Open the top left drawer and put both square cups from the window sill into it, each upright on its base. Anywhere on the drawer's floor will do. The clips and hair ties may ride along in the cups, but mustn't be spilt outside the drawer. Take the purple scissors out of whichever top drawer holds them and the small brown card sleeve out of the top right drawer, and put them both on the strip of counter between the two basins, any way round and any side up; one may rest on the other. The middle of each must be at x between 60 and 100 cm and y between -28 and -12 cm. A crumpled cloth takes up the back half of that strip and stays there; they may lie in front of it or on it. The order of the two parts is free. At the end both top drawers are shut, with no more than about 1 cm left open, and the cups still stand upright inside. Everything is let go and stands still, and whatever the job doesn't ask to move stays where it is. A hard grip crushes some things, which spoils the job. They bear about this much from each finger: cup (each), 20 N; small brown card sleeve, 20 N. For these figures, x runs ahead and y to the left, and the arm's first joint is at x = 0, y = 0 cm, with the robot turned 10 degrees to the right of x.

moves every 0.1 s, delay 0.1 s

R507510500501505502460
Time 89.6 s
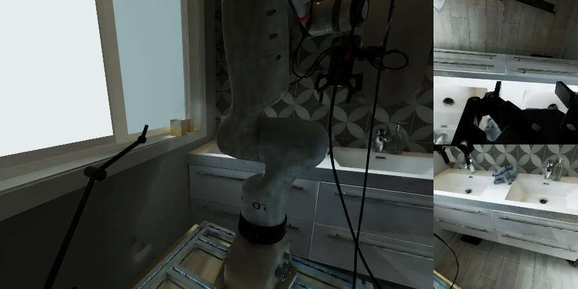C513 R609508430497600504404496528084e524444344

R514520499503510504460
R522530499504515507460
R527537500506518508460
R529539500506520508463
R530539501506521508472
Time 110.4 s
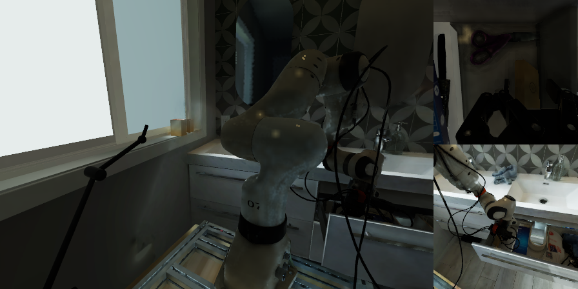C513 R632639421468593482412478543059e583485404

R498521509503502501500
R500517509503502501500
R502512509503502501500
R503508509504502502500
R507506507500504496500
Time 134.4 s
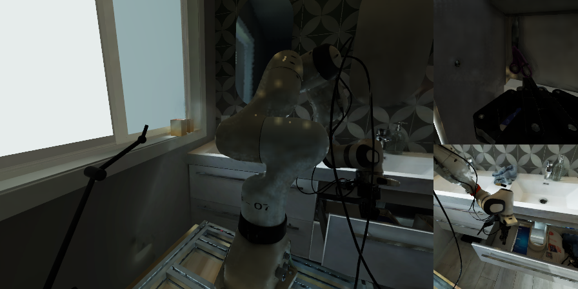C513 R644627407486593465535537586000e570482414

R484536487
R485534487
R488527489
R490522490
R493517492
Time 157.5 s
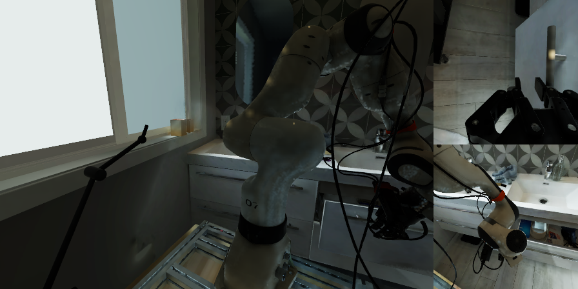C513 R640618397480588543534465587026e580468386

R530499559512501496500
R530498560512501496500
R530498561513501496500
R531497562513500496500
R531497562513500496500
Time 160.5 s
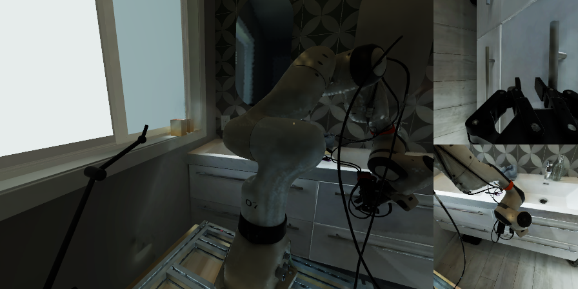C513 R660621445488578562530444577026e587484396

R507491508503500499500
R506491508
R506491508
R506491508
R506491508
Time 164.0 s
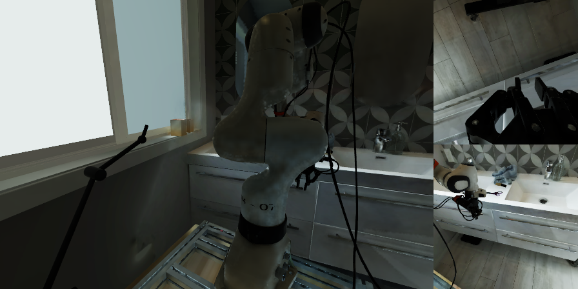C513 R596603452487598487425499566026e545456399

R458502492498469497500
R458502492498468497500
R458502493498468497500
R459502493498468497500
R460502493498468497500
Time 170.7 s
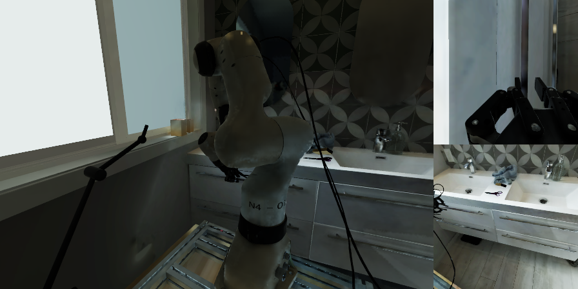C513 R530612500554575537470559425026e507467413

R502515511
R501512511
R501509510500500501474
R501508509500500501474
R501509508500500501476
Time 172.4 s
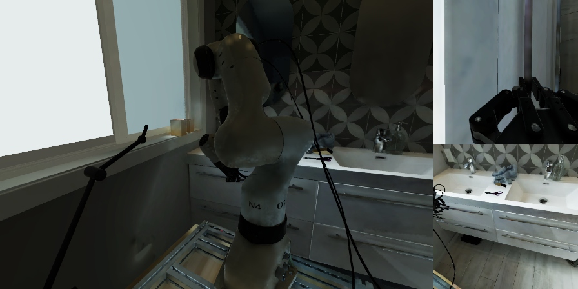C513 R530613501554575539470560426013e507468414

R475511441495501501490
R472510434495501502490
R471510431495500502490
R470510430495500502490
R471510431495500502490
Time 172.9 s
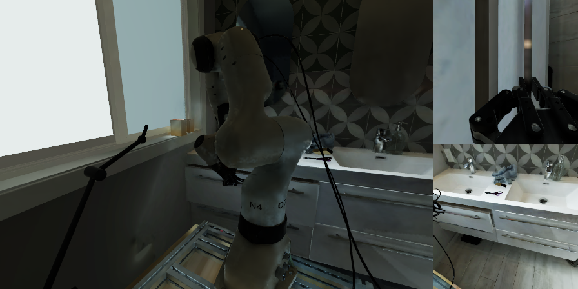C513 R525613488554575537470559425013e506464409

R471510433494500502490
R472510434494500502490
R472509435494500502490
R472509435495500502490
R472509435494501502490
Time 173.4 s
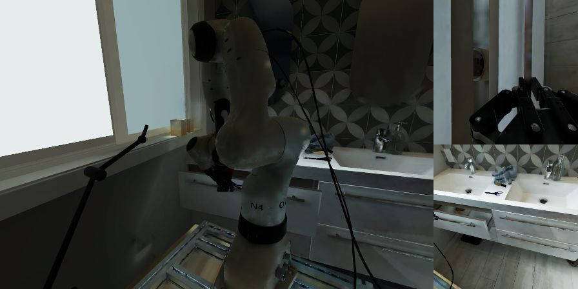C513 R518613470553577536470556423013e506459402

R472509434494501502490
R472509434494501502490
R472508435495501502490
R472508435495501502490
R472508436494501502490
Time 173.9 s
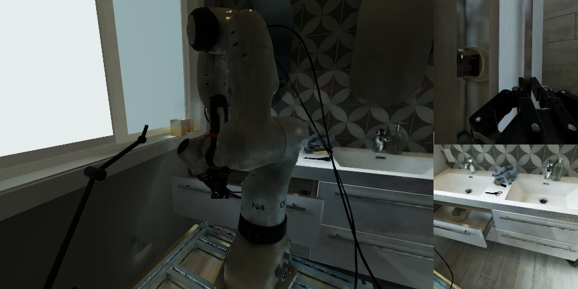C513 R511613453552578534469554422013e505455395

R472508436494501502490
R473508438495501503490
R473508440495500503490
R482506461496500502514
R490504482496501502513
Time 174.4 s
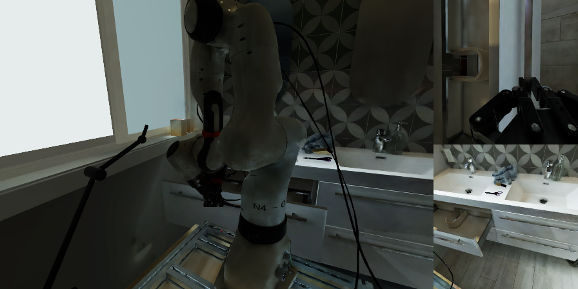C513 R504613436551580532469552420013e505452389

R489493491496501501513
R488480495498502500506
R483467495
R480457496499499500500
R482451500498498501540
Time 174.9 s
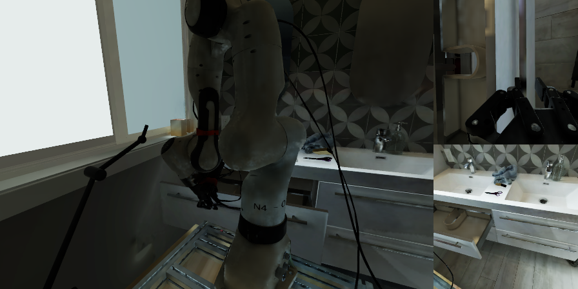C513 R498610432549582528466548419026e506450384

R485449502498498502540
R489450510497497504540
R492452515496497505540
R494455519494497507538
R496458523493497508530
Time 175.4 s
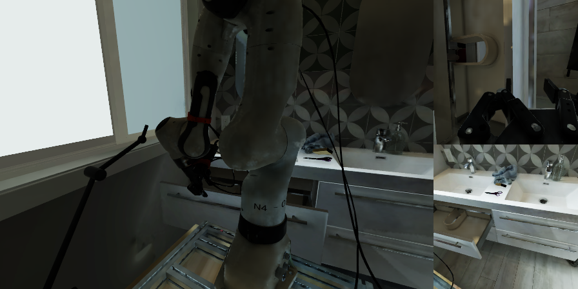C513 R490595436543586528465545418058e516445371

R496460526493497509521
R493461529493497510512
R490463529493497511500
R489463530493496511500
R488464530493496511500
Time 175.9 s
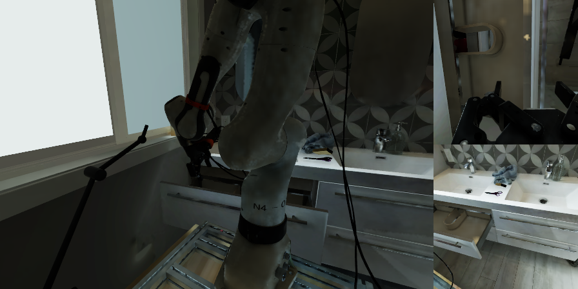C513 R487580445532592523462535414083e526443363

R488464530493496511500
R487465530493496511500
R487465529493496511500
R487464528493496510500
R486464527493496509500
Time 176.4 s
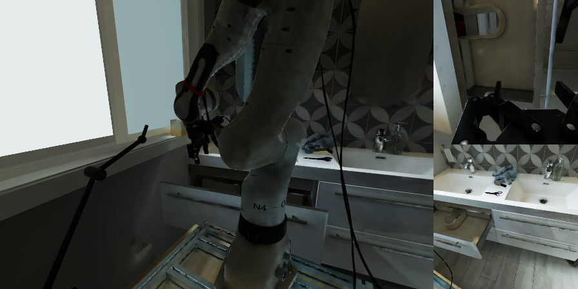C513 R483568457516597519460524412083e530443361

R484464526493495509500
R483464526493495509500
R482465526493495508500
R481466527493495508500
R480467528493495507500
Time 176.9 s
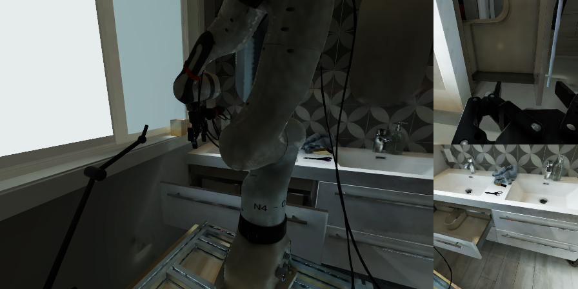C513 R479554467504599515460516410083e531443362

R479468529493495507500
R478469530494496507500
R477469531494496507500
R476469530494495506500
R475469530494495506500
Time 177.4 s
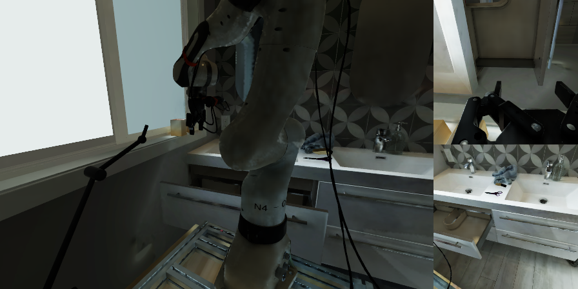C513 R474541478495599512461509408083e529443366

R474468530495495506500
R474468531495495506500
R473468531496495505500
R473468531496495505500
R473468531497495504500
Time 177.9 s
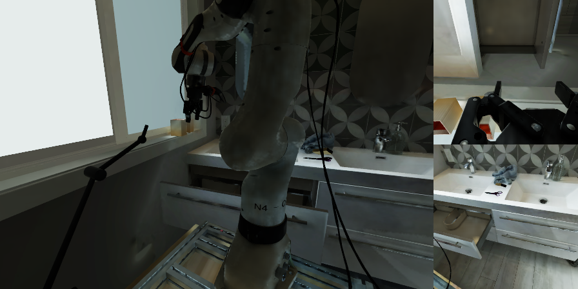C513 R468528488488599510462504408083e524444373

R472469531497495504500
R472469531497495504500
R472469531497496504500
R473469530497496504500
R473470530498495503500
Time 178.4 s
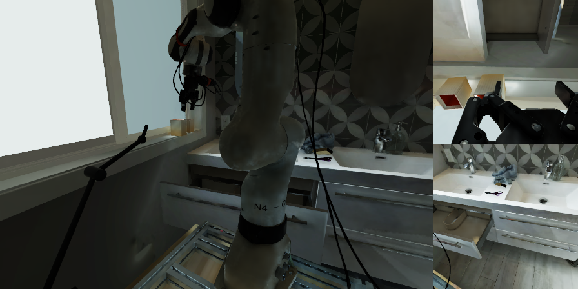C513 R462517497484598510462503407083e518446379

R478480522498495502500
R483490514498495502500
R487498507497495502500
R490500503497495502500
R491500501497496502500
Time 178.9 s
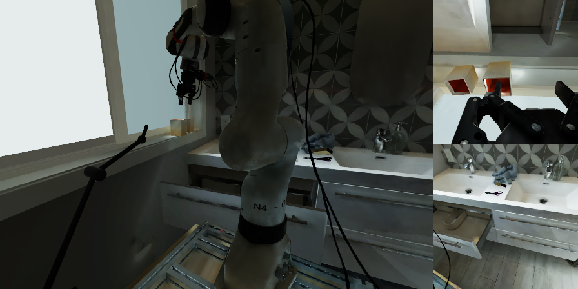C513 R457510504483598510462503407083e513449385

R491499500497496502500
R492500500498496501500
R494500501499497501500
R496501501
hold
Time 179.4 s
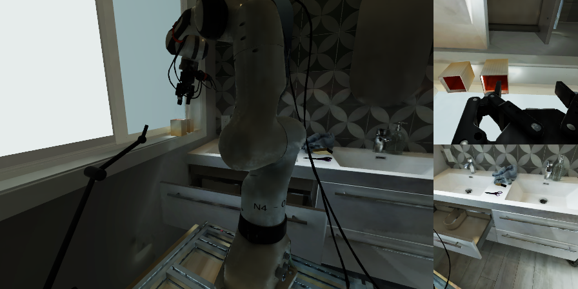C513 R455510504481598507466501406083e512450387

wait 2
R500499498
R500499498
R500499498
R500499498
R501499498
R501499498
R501499498
R498507508501500503500
R495515517502500507500
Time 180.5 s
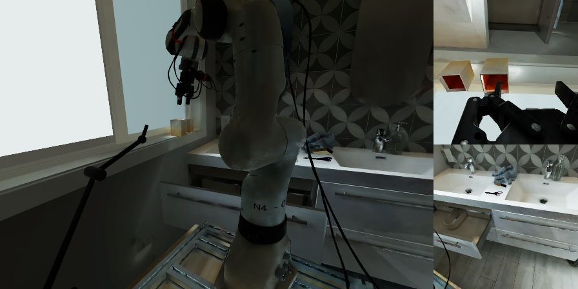C513 R455510505480598507466500406083e511450388

R492523528504499510500
R491531535505499512500
R494527528504499508500
R493526527504499508500
R492522525504499507500
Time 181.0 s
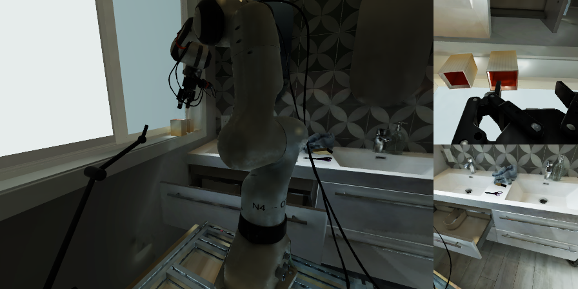C513 R453515512470595509467499406083e511452391

R491520524504499508500
R494517519504499505500
R495515518504499504500
R495513516504499504500
R495512515503499504500
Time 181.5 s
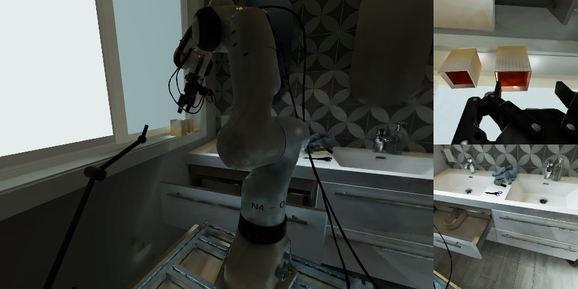C513 R451521519461591511469499405083e510454396

R496511514503499504500
R496511514503500503500
R496511514503500503500
R496511514503500502500
R496510513503500502500
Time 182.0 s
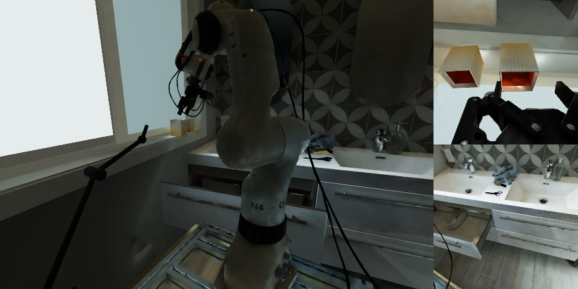C513 R450523521457589512470498405083e509455398

R497508511
R497506509
R498504508
R498504507
R498504507
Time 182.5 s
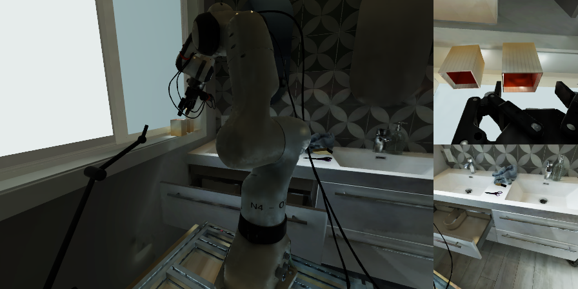C513 R449525523455589513470499405083e509456399

R498504506
R499503504
R499502503
hold
hold
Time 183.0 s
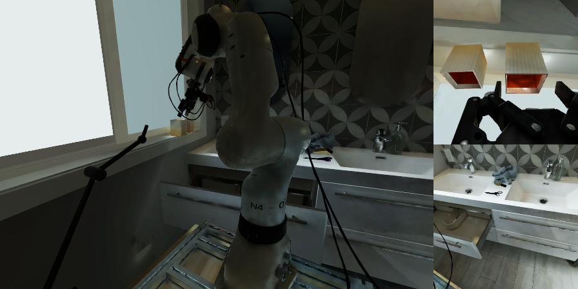C513 R449526524455588514469500405083e508456399

hold
hold
hold
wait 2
R496508501
R492515503499499500500
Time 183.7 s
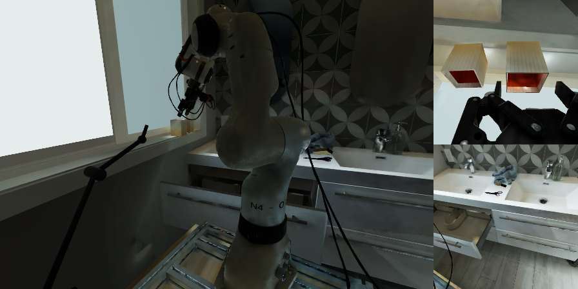C513 R449526525455588515470500405083e508457400

R489521505
R488523506
R489521506
R491518505
R493512504
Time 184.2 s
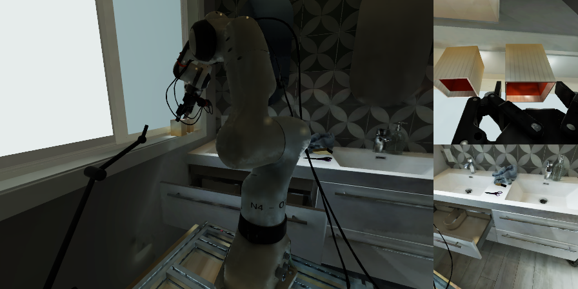C513 R445533526455589513470499405083e506459402

R495508503
R497503503
R498500502
R499499501
hold
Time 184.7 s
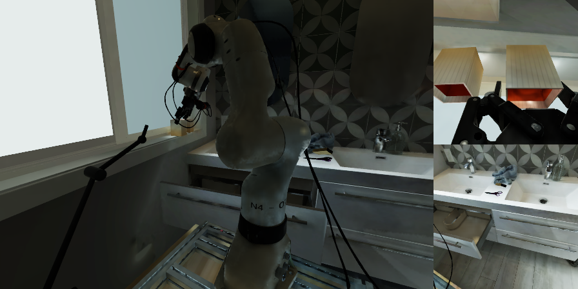C513 R444536526455589513470499405083e505460404

R499499501501500500490
R499499500501500500490
R500500500501500500492
hold
hold
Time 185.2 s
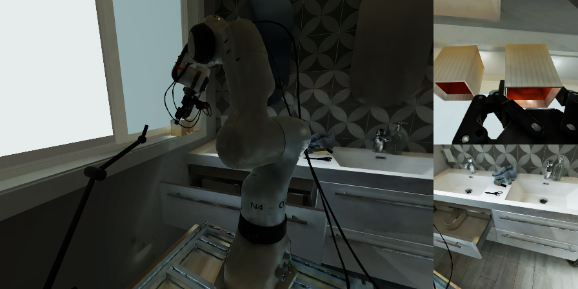C513 R443536527455588514470500405073e505460404

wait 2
R501501498
R501501498
R501501498
R500494498
R500488498
R500482498
R500476498
R501479498
R501484497
R502490496
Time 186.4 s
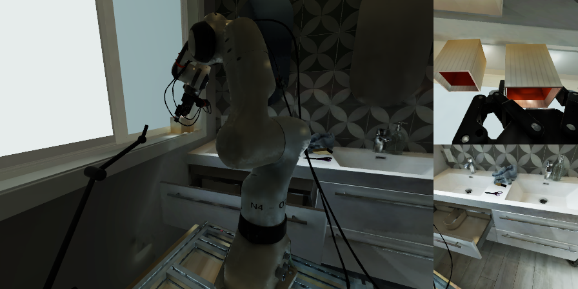C513 R443532527454588516470502404073e506459403

R502494496497500498500
R502495496497500498500
R502495497497500498500
R503495499
R503497500
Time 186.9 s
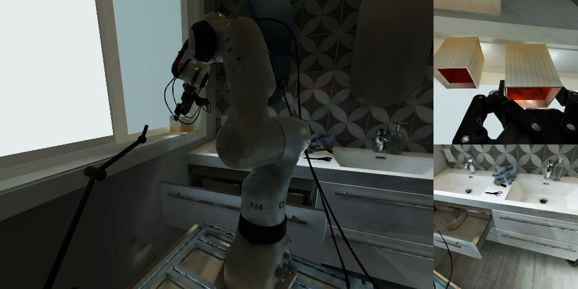C513 R443530526454588514471501404073e506459403

R503499501
R502501501
R501502501
R500502501
R499502501
